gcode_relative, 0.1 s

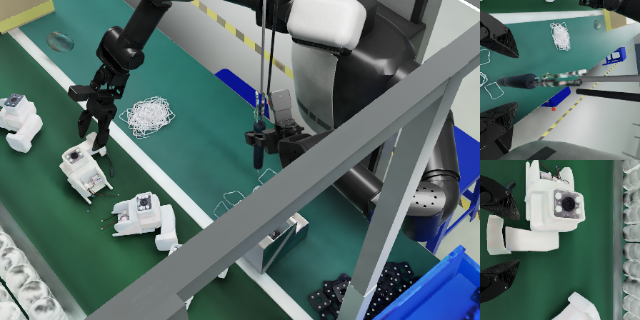R 494 -579 57, 55 -2 -84, -2 -100 1, 66. L 184 -99 302, -32 -71 -63, -90 43 -2, 73. Camera 928 627 1545, -40 -45 -80, -74 67 0

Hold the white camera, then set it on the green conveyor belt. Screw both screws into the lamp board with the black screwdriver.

T1 G91 G1 X-8.7 Y-0.3 Z13.7 A0.0 B0.0 C0.0 S67.5
T2 G91 G1 X0.0 Y0.0 Z0.0 A0.0 B0.0 C0.0 S73.6
